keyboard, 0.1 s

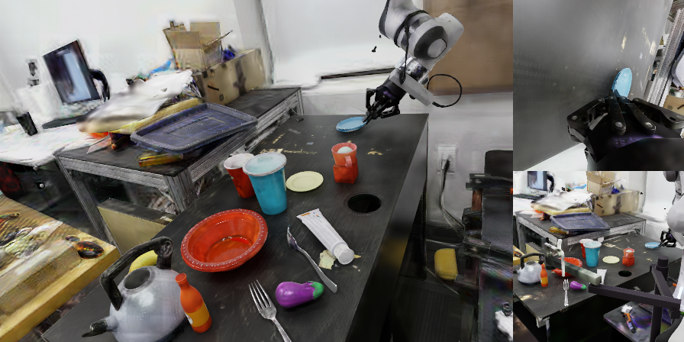R 273 416 1000, -68 72 14, -70 -69 15, 5. Camera 441, -10 46 88, 98 22 0

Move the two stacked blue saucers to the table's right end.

> s1 z14
